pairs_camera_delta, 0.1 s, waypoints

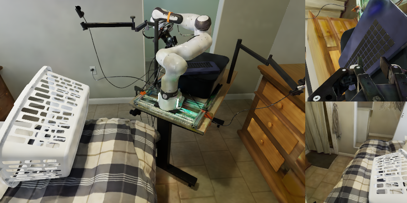R 182 -406 1428, 51 83 -20, -42 45 79, 33. Camera 900, 0 -81 -59

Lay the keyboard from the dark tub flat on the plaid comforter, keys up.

position x=-40 y=+2 z=+14 rotation rx=-0.4 ry=+2.4 rz=+0.8 grip=+41
